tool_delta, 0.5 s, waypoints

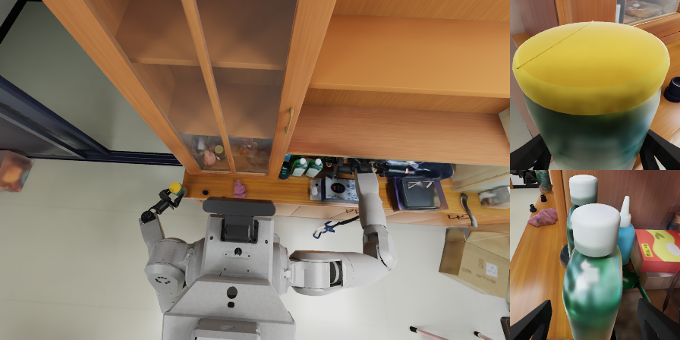R 380 1139 436, -94 28 20, 21 0 98, 69. L -448 1252 321, 60 26 76, 79 1 -62, 67. Camera 1274, 0 94 34, 100 0 0

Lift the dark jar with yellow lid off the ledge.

R493434477499497501501 L500500500498499500459
